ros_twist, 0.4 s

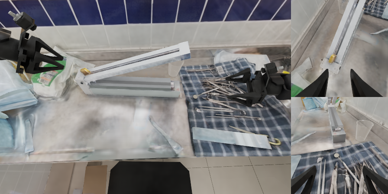R 504 -289 99, 21 92 -34, 98 -22 0, 83. L 517 301 212, 27 -68 -68, -93 -37 0, 39. Base. Camera 220 24 503, 51 1 -86, 1 -100 -1

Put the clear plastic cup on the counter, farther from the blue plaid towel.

right_twist: {linear: {x: 0.093, y: 0.061, z: 0.003}, angular: {x: 0.01, y: -0.02, z: -0.03}}
right_gripper: {position: 0.088}
left_twist: {linear: {x: 0.000, y: 0.000, z: 0.000}, angular: {x: 0.00, y: 0.00, z: 0.00}}
left_gripper: {position: 0.040}
cmd_vel: {linear: {x: 0.000, y: 0.000}, angular: {z: -0.003}}
